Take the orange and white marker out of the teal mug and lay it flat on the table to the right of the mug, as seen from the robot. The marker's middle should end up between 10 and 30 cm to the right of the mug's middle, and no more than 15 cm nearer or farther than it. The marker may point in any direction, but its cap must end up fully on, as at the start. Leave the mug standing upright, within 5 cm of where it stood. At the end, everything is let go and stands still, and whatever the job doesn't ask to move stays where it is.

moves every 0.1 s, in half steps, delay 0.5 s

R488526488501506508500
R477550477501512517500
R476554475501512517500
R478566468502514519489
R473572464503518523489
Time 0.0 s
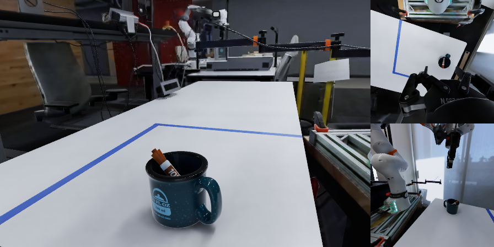C517 R510480359508600502490502401088e623391349

R467580460503520527492
R478562468502516519500
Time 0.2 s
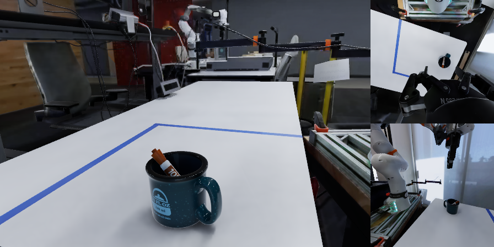C517 R508482359505600502488502401088e623391348

R481564471502516519481
R477568471501518523480
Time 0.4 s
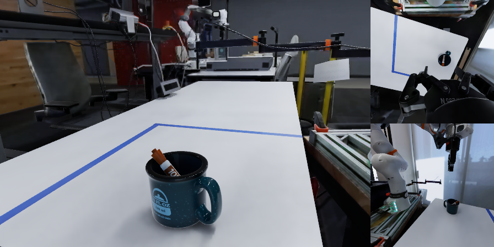C517 R506488357500600503485503401081e623391348

R470580467503522527481
R481564476502516519490
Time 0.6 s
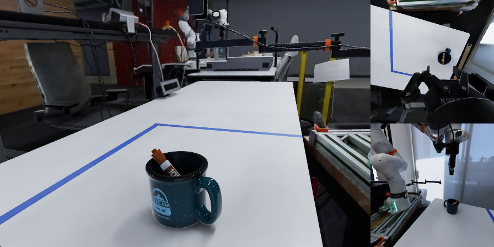C517 R504492355495600504481503402076e623391348

R482568479504516520481
R478568485507518521482
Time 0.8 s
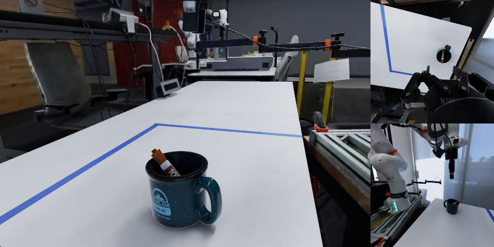C517 R502498352489599505477502403072e622391347

R475574487510520522485
R483566490508516518494
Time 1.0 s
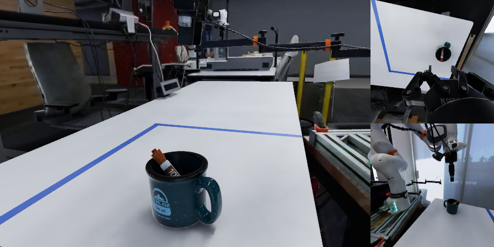C517 R500501350484599506474501403058e620390347

R484560494506514515495
R486550497506512513495
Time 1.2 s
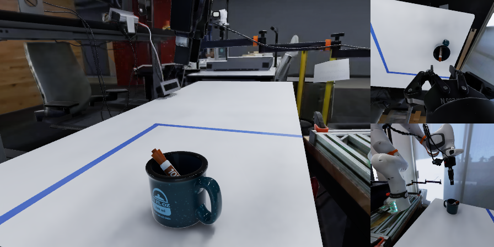C517 R498508347479598507470500405050e617390346

R487542499506510513495
R488538498505508511500
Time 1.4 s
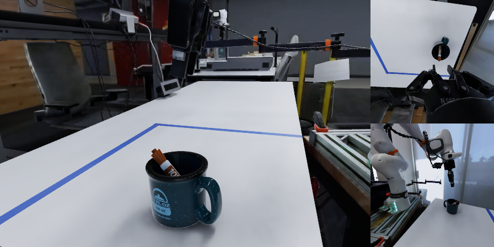C517 R496513346474596510466500406039e613389344

R490532498502508510500
R493526499502506510500
